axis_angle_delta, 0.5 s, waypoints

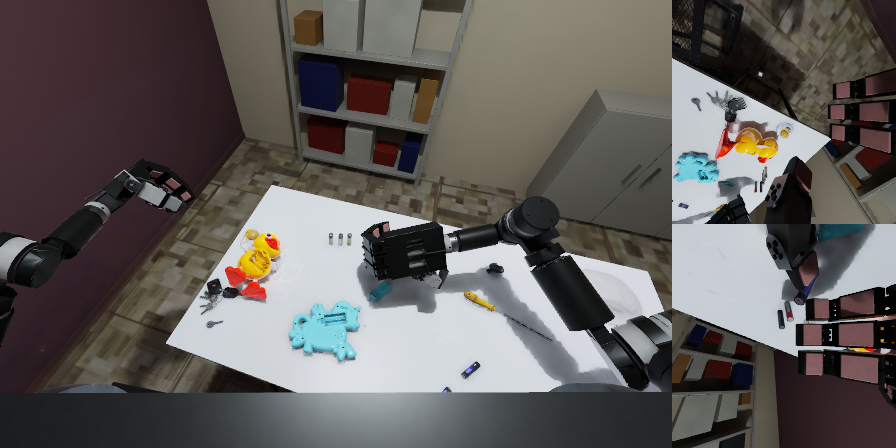R 553 -131 73, -17 40 -90, 52 81 26, 15, tips -21 93 158, -29 116 145, -39 126 113, -37 145 88. L 618 396 198, 56 -83 -3, -55 -40 74, 76, tips -28 -96 159, -10 -176 184, -16 -198 159, -12 -215 128. Base. Camera 111 2 738, 64 0 -77, 0 -100 0

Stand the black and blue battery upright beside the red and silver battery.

right position: 1.3 3.3 -0.7; rotation: -0.43 -0.84 0.34 29.3; gripper: 1.4; thumb: 0.0 0.0 0.1; index: 0.0 0.0 0.0; middle: 0.0 0.1 0.1; ring: 0.0 0.1 0.1
left position: 0.0 0.0 0.0; rotation: 0.29 0.62 0.73 0.1; gripper: 7.6; thumb: 0.0 0.0 0.0; index: 0.0 0.0 0.0; middle: 0.1 -0.1 0.0; ring: 0.1 0.0 0.0
base: 0.0 0.0 0.0
